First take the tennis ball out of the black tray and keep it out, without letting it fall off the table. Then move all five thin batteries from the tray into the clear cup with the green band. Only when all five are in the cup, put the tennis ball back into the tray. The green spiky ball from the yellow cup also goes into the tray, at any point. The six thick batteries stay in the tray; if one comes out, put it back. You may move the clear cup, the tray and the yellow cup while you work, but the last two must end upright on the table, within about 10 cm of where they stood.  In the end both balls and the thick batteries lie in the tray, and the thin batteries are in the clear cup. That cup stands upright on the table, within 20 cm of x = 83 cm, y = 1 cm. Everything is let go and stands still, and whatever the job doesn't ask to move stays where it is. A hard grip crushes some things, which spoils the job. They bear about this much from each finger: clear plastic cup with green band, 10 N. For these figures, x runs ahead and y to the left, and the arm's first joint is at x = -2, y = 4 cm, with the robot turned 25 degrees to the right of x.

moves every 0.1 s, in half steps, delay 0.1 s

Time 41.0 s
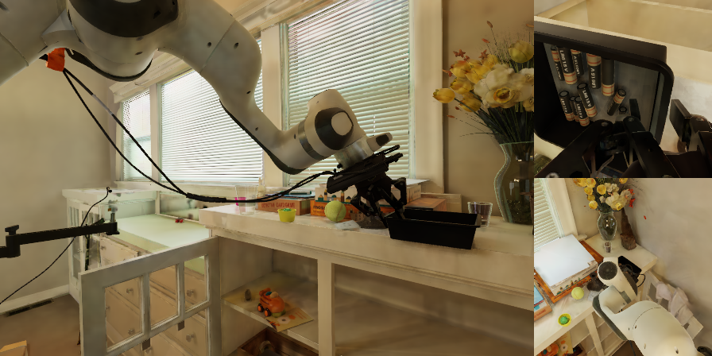C502 R577532407552585505430540559035e445443346

R451410491501500502500
R486398476509500513500
R523396462519502524500
R561416456526498529465
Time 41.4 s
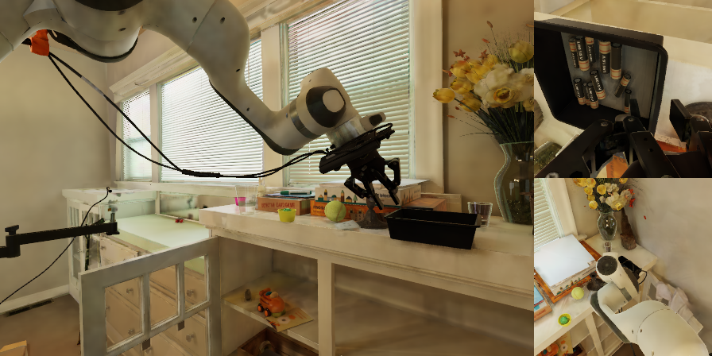C502 R573519405549587506430535562035e444439343

R589436460528496529465
R595466475526494525468
R591488495524492521477
R578506512519492515486
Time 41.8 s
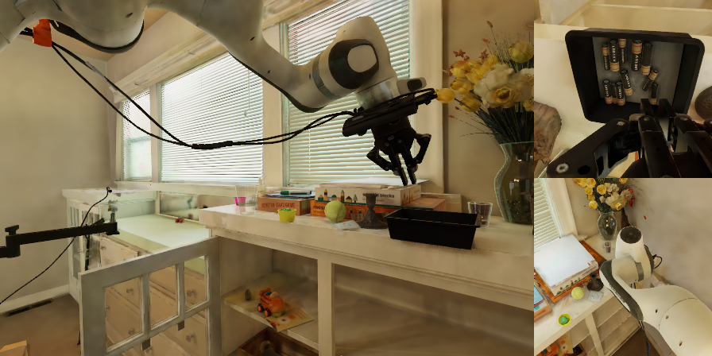C502 R582508395537592514427519566004e449442337

R565510519517492512500
R549510522514492506500
R538506521513492503500
R528504520512492501500
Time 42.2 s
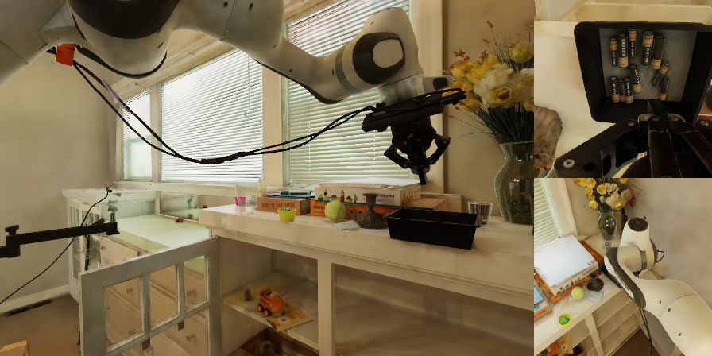C502 R588509395533593517427514566000e456450337

R521502516512492501500
R518502513510492502500
R516502510510492502500
R517498507509494500500
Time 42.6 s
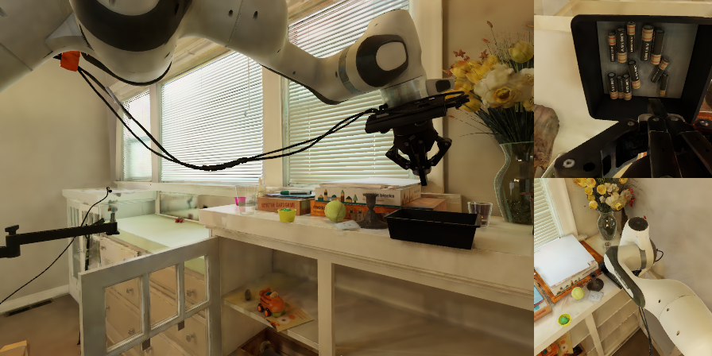C502 R589511396531593520425511565000e458454337

R516490505505496497500
R512484505
R505482506
R501486506
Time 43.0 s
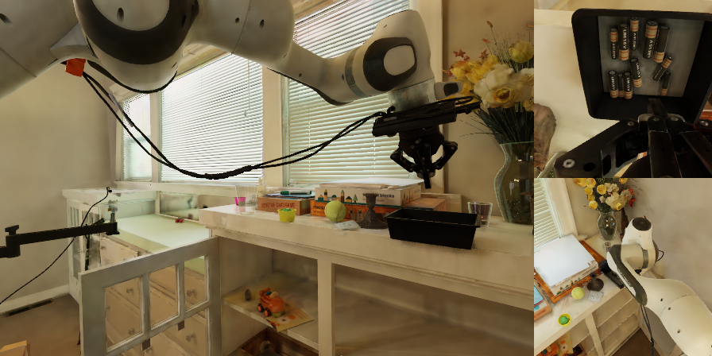C502 R591510397531592522424510564000e459456337

R499492503
hold
R497504499
R497504499
